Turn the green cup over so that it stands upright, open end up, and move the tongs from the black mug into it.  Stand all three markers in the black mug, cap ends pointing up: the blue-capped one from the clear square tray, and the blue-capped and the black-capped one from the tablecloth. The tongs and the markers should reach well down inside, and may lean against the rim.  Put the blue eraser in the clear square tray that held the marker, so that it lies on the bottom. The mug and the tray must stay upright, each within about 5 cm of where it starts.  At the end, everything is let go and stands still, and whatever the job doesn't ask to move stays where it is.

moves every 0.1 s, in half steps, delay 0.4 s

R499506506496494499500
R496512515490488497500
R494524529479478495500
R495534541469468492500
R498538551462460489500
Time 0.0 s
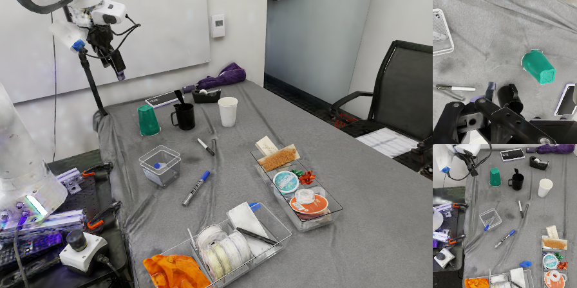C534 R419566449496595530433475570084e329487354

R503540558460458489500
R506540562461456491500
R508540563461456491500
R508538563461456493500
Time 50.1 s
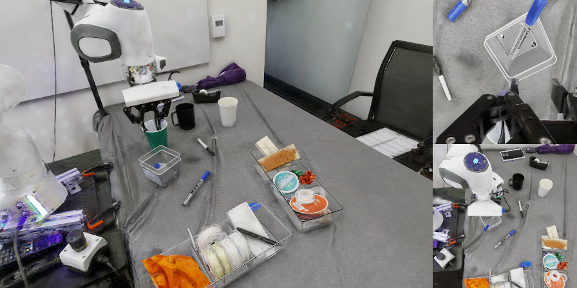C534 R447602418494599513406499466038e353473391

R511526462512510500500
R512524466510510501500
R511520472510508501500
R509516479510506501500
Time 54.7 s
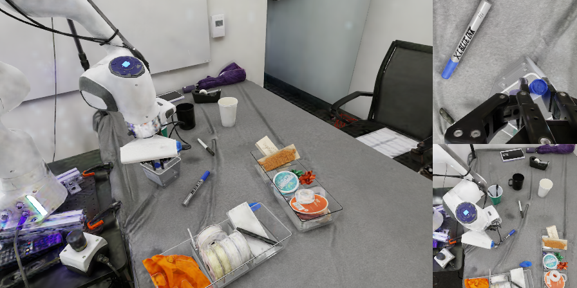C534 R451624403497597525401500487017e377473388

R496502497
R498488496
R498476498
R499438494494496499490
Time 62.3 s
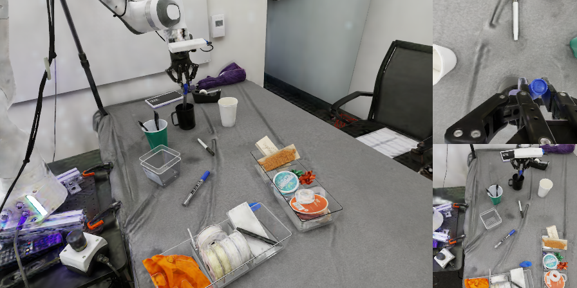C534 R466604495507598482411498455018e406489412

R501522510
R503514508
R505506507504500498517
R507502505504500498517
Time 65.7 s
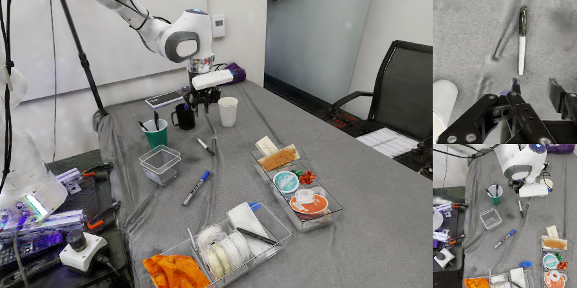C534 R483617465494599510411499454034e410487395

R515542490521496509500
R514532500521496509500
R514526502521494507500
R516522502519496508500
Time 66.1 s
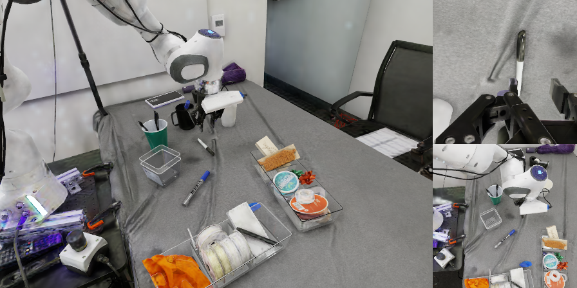C534 R487628455488597519412498452040e417492389

R519520504519496508500
R517516508517496506500
R514508514517496506500
R512504515515496504500
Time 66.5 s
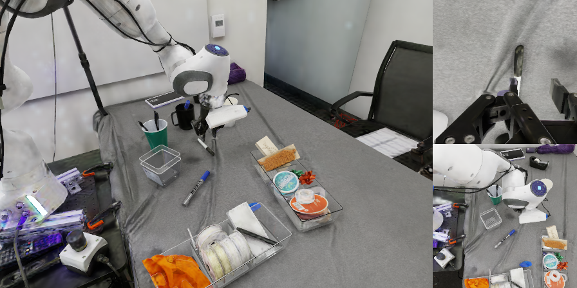C534 R488633451485596523413498451040e421496385

R512502515515496504500
R512504513515498504500
R511506511515498504500
R512504513515498504500
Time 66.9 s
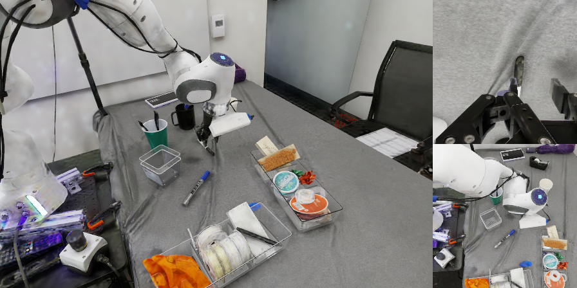C534 R489637450483595526413498451040e424498383

R510500515515498504500
R510494517512498502500
R509492519512498502500
R507490519510496503500
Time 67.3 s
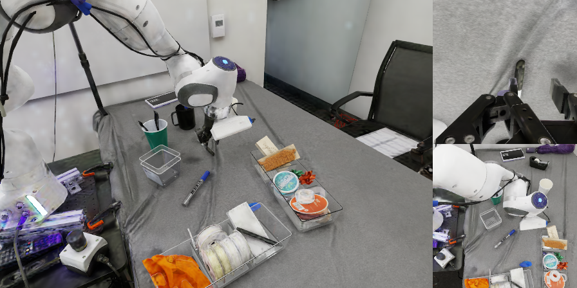C534 R490639448482594528413498451040e425500382

R507490519510496503500
R506492513508498503500
R503496508506498503500
hold
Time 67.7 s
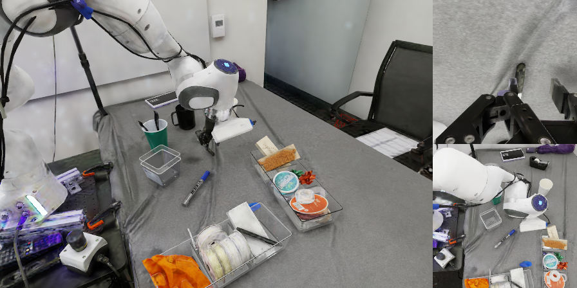C534 R490638449482594530413499450040e426501381

hold
hold
hold
hold
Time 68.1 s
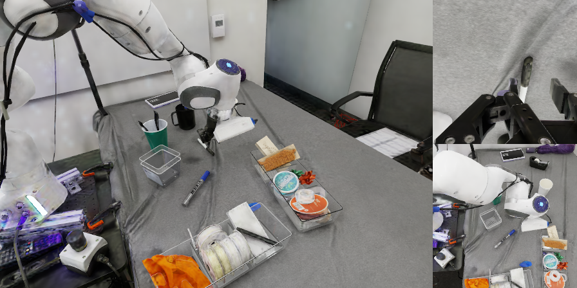C534 R491638451481593533414500450040e427502380

hold
hold
hold
R496508502
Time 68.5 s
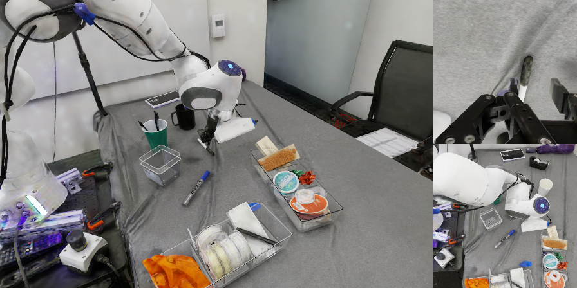C534 R491638451480592533414500449040e427503380

R495516505
R490540515
R485560524498502498500
R487568526
R493566523498504496500
R498556516496504497500
R503544510496504497500
R510530503495504495500
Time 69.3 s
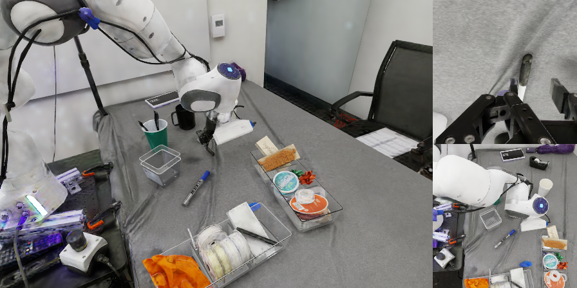C534 R488642454479592534414499449040e429505380

R512520500495504495500
R514516498495504495489
R512514496493504495489
R512512496493504495481
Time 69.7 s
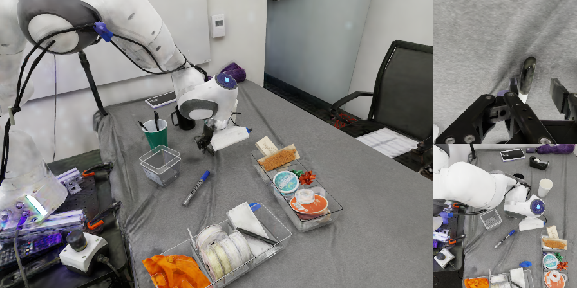C534 R486648456478591535414499449040e432508382

R512514496493502495489
R508512497495502495481
R506510499498502496490
R502506500498500498482
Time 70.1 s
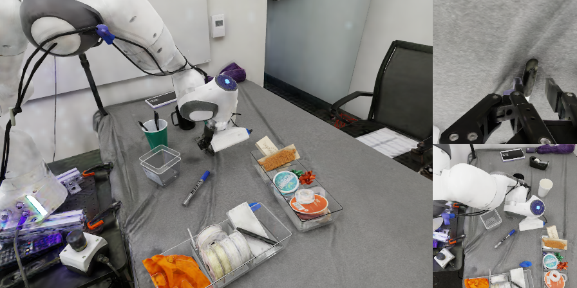C534 R487649456479591534414499450028e432509382

R502504498500500498486
R502492500498500498486
R502480500498500498486
R504450518487500492490
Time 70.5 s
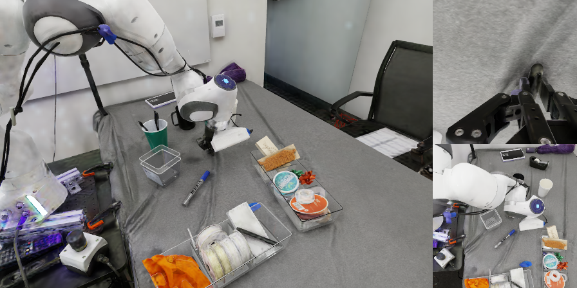C534 R488650456481592533413500450014e432509383

R509422535476500485490
R511394555465500476490
R508374565456498471490
R501364566452500470490
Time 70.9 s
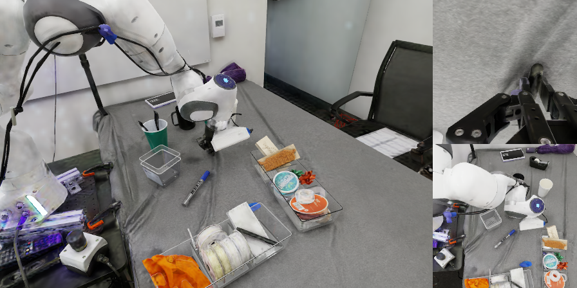C534 R489649458483594531413500451014e430507387

R498362559450500470490
R494366549450502472490
R495372543450504472490
R491378541450504472490
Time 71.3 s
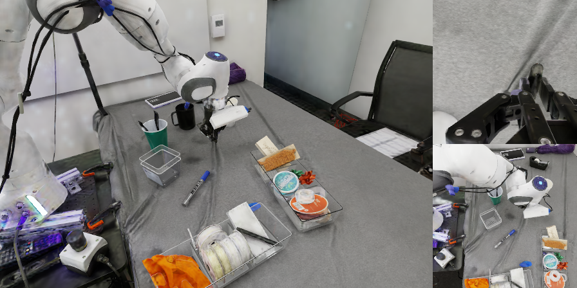C534 R491637468495599515414503450014e424501398

R488382544452504472490
R478388549452504472490
R472390552452504472490
R461398555452504472490
